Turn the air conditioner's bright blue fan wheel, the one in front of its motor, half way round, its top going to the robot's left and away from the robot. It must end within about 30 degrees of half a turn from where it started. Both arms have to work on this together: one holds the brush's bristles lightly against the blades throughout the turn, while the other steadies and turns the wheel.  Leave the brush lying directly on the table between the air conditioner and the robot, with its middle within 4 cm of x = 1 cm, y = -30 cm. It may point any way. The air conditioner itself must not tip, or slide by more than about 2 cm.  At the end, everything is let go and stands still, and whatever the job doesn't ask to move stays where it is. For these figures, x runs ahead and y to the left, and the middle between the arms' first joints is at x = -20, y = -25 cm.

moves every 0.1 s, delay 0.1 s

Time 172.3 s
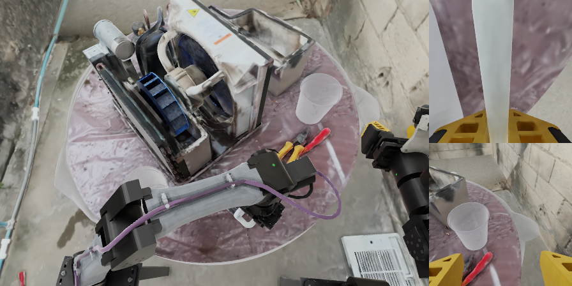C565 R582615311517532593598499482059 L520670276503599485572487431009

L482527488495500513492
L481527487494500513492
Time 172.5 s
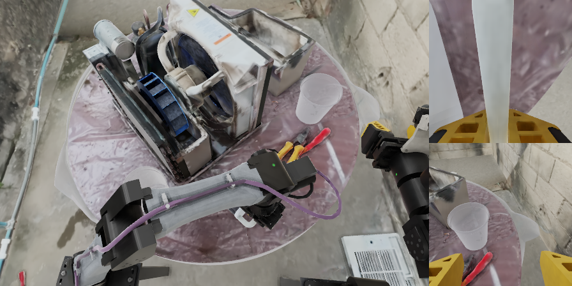C565 R582615311517532593598499482059 L520671276504599485571487431009

L481526487494500513492
L481524489495500512492
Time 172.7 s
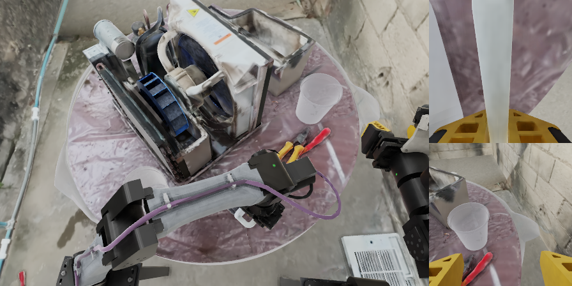C565 R582615311517532593598499482059 L519672276502599484572488431009

L485515491496500509492
L490504493497500506492
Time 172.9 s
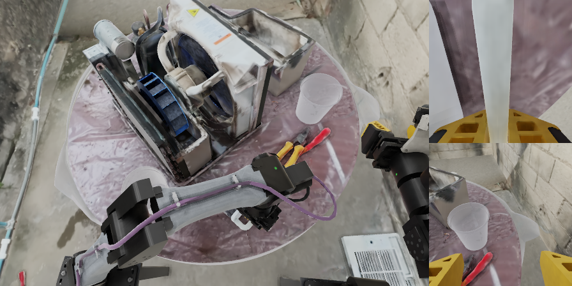C565 R582615311517532593598499482059 L517677275496598482572490432009

L496498496
L498497497
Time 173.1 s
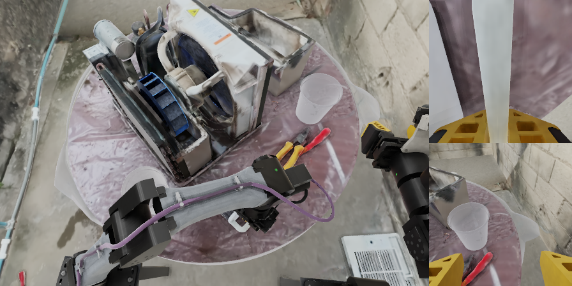C565 R582615311517532593598499482059 L515678274493598481572492431009

L501497499
L502498501
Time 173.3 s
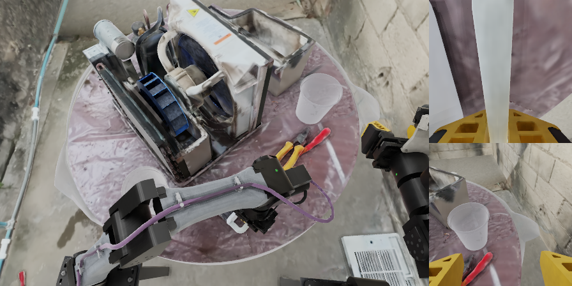C565 R582615311517532593598499482059 L514678273492598480572492431009

L503498501
L504498502
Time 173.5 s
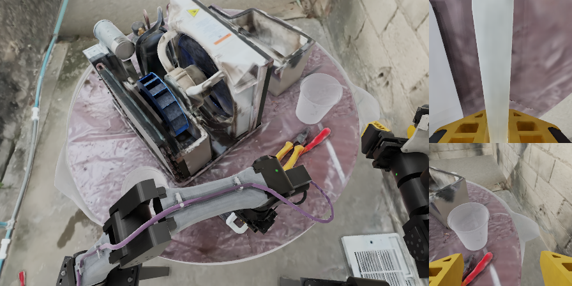C565 R582615311517532593598499482059 L514678273491598480572493431009

L504498502
L503498501
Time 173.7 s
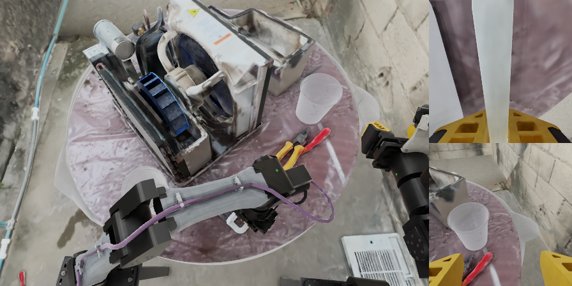C565 R582615311517532593598499482059 L515677273492598480572492431009

L501499501
hold
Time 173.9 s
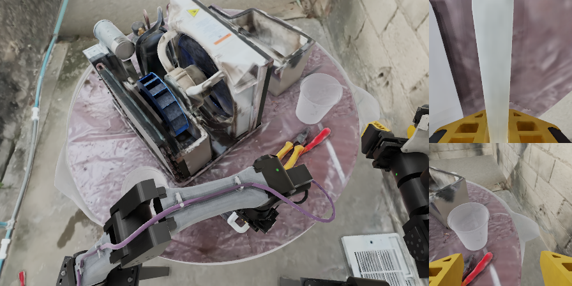C565 R582615311517532593598499482059 L515677273492598481572492431009

hold
L500500500501499500514
L500500500501499500512
L500500500500499500509
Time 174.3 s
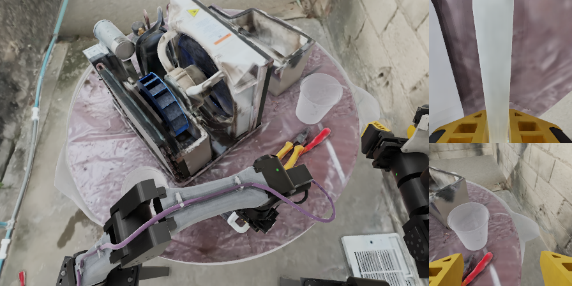C565 R582615311517532593598499482059 L515677273492598481572492431015

hold
hold
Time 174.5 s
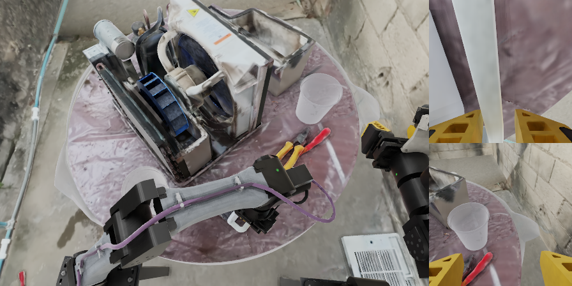C565 R582615311517532593598499482059 L515677273492598481573492432020

hold
L500496501
L499492501
L499483502
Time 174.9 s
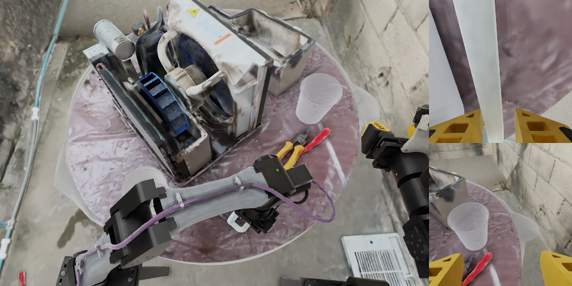C565 R582615311517532593598499482059 L515677273492598481573492432020

L498476502
L498466503
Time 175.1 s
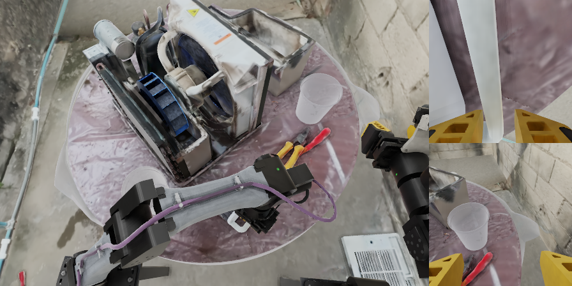C565 R582615311517532593598499482059 L515675273492598481573492432020

L497460503
L496460503
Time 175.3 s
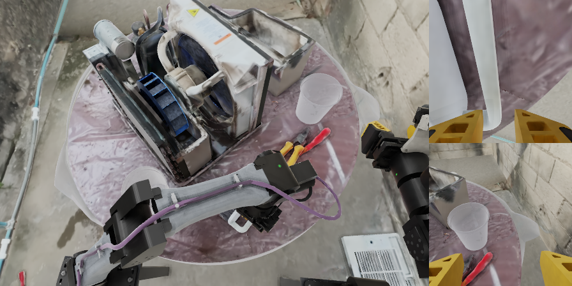C565 R582615311517532593598499482059 L516670274493598481573492432020

L494465503
L491477502499501503505
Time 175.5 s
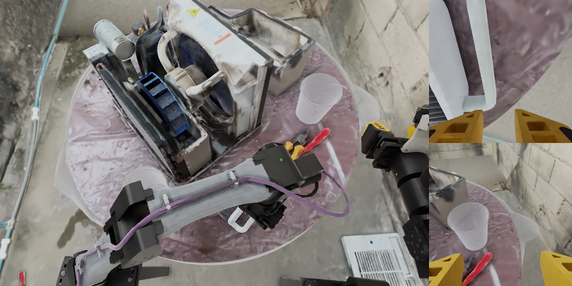C565 R582615311517532593598499482059 L518663274496598482572491432020

L490487503498501504505
L489496502498501505500
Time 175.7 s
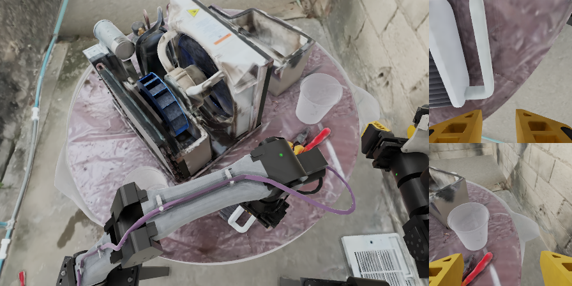C565 R582615311517532593598499482059 L518658274497598483572490432023

L489499502498501505500
L488501501498501506500
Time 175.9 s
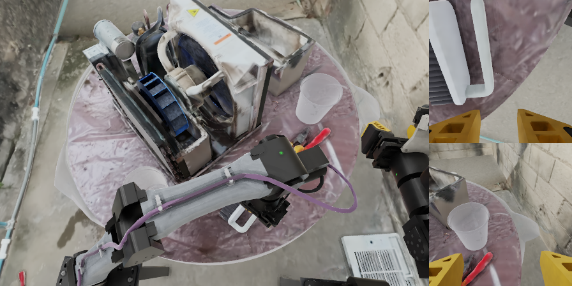C565 R582615311517532593598499482059 L518657275498598483572490432024

L489501501497501506500
L489501501497501505500
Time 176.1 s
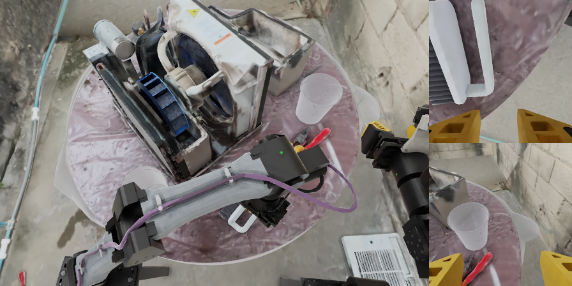C565 R582615311517532593598499482059 L518657275498598483573490432024

L487502500497501506500
L487501500497501506500
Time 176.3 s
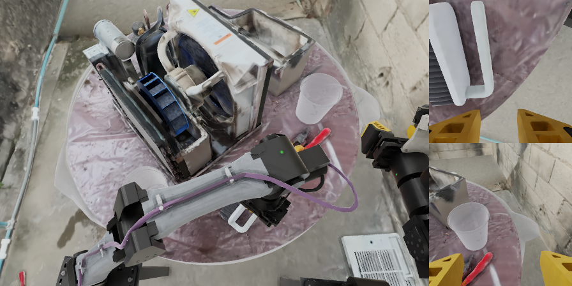C565 R582615311517532593598499482059 L519657275498598483573490432024

L487501499498501506500
L488500497498502506500
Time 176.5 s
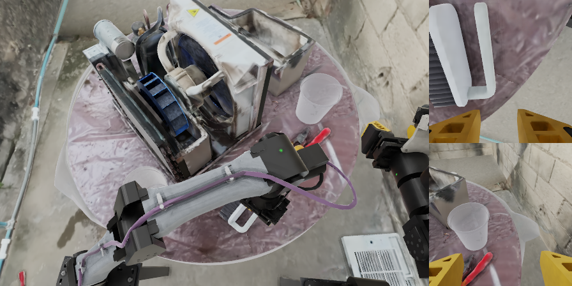C565 R582615311517532593598499482059 L518658276498598483573490432024

L488499495498501506500
L488499495498501506500
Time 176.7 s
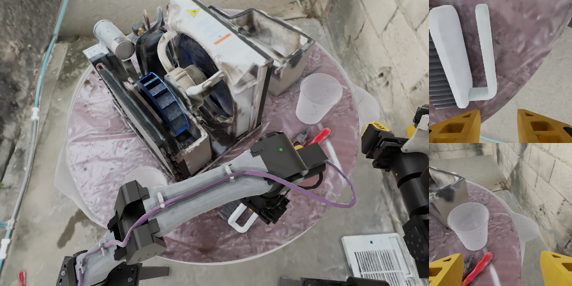C565 R582615311517532593598499482059 L518658276498598483572490432024

L488498494498500506500
L488498495498500506500
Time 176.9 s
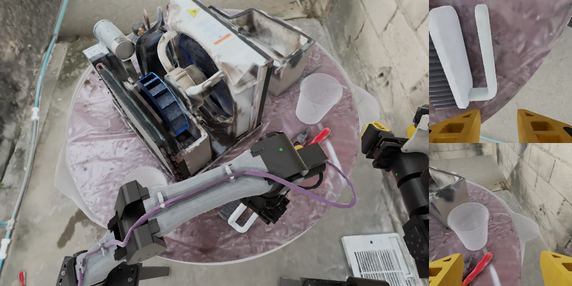C565 R582615311517532593598499482059 L518658276498598483572490431024

L488498494497500506500
L488499494497500506500
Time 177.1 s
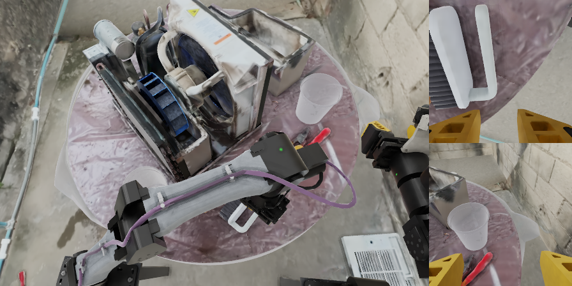C565 R582615311517532593598499482059 L518658276498598483572490431024

L488499494497500506500
L488499494497500506500
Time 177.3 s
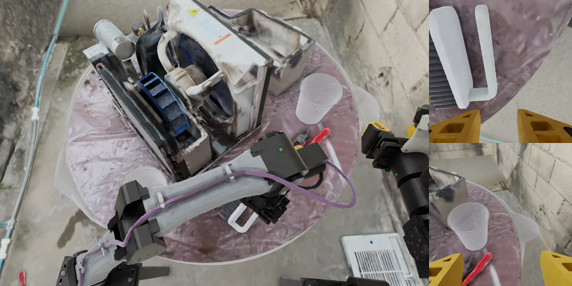C565 R582615311517532593598499482059 L519658276498598483572490431024

L488498494497500506500
L488498494497500506500
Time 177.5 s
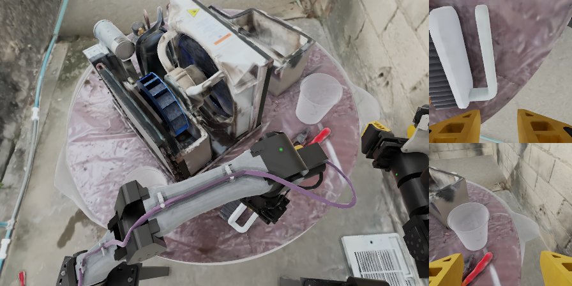C565 R582615311517532593598499482059 L518658276498598483572490431024

L488499494497500506500
L488499495497500506500
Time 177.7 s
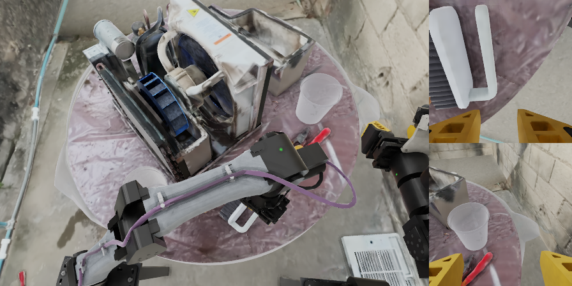C565 R582615311517532593598499482059 L518658276498598483572490431024

L488499495498500506500
L488498495498500506500
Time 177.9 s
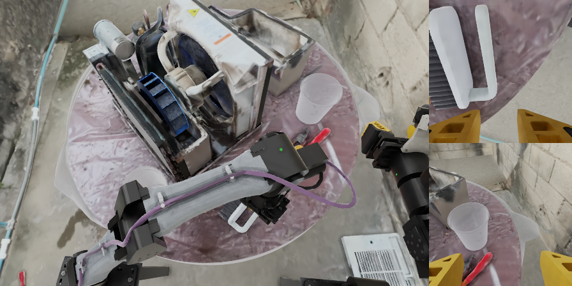C565 R582615311517532593598499482059 L518658276498598483572490431024

L488498495498500506500
L488498494498500506500
L488498494497500506500
L488498494497500506500
L488498494497500506500
L488498495498500506500
L487498495498500506500
L487498495498500506500
L488498494497500506500
L488498494497500506500
L488498495497500506500
L487498495498500506500
L487498495498500506500
L487498495498500506500
done
